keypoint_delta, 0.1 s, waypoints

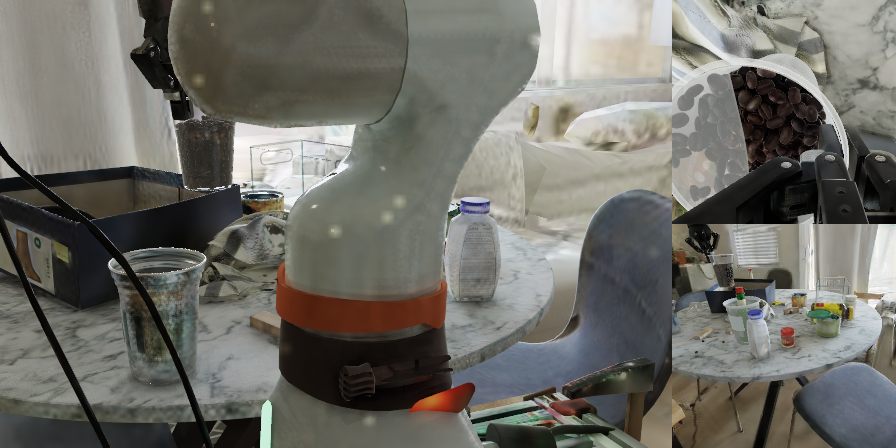R -193 96 965, 6 99 11, -48 12 -87, 4. Camera 353, 0 25 97, 100 0 0

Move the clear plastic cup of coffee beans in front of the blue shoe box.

R456505416498501499502500507
